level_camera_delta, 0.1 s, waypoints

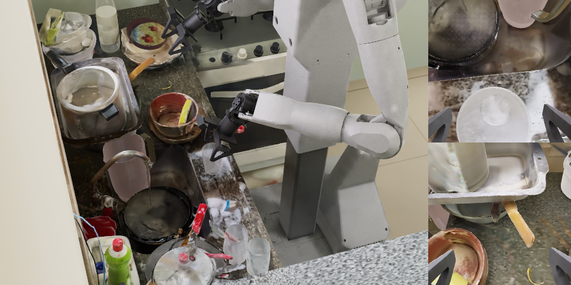R -157 1493 1954, -77 59 -25, -30 1 95, 89. L -12 1661 1616, -54 84 -10, -18 1 98, 89. Base. Head 0 60. Camera 1894, 0 71 70, 100 0 0

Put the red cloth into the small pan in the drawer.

R500500500500500500499 L492459484500500501475 B500500500 E500496
